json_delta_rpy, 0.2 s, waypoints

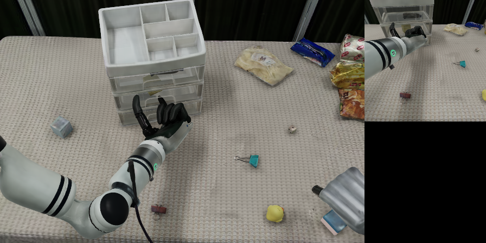R 259 -307 60, 2 -1 -100, 75 66 1, 62, tips -27 92 125, -41 143 140, -36 84 80, -50 86 65, -64 81 48. L 481 93 109, 82 55 14, 51 -61 -61, 69, tips -1 86 132, 15 141 148, 18 85 84, 34 85 74, 52 85 66. Camera 2 -1 712, 57 2 -82, 5 -100 1

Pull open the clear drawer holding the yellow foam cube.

{"right": {"position": {"x": -8.6, "y": -7.5, "z": -1.0}, "rotation": {"roll": 0.5, "pitch": 0.7, "yaw": -3.2}, "grip": 0.62, "index": {"index_x": 0.0, "index_y": -0.1, "index_z": 0.0}}, "left": {"position": {"x": 0.9, "y": -0.9, "z": 9.2}, "rotation": {"roll": -0.2, "pitch": 0.0, "yaw": 0.0}, "grip": 0.67}}
